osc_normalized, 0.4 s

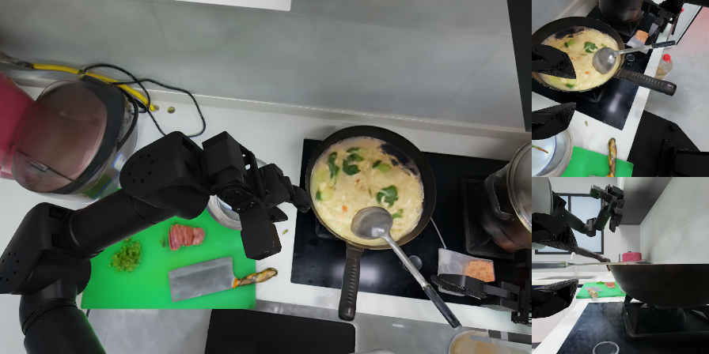R 311 -319 159, 18 98 -1, 0 -1 -100, 42. L 384 43 324, -2 -46 -89, -38 82 -42, 36. Camera 204 78 1021, 34 4 -94, 12 -99 0

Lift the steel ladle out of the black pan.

[0.012, 0.067, 0.011, 0.005, -0.016, 0.000, 0.13, 0.002, 0.003, -0.004, 0.000, 0.003, 0.004, 0.23]
